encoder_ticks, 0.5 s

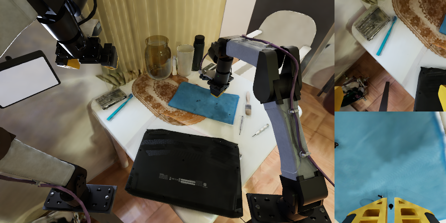R joints 18 143 127 -75 0 -27, 457 -161 44, -1 0 -100, 71 -70 -1, 3. L joints -15 79 98 -84 -8 -14, 275 260 314, 45 2 -89, 2 -100 -2, 93. Camera -152 12 592, 67 7 -74, 6 -100 -3
2251,3672,3495,1197,2046,1737,3,1879,2942,3166,1088,1959,1890,93

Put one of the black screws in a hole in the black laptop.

2318,3448,3209,1240,2140,1804,0,1879,2942,3166,1088,1959,1890,93
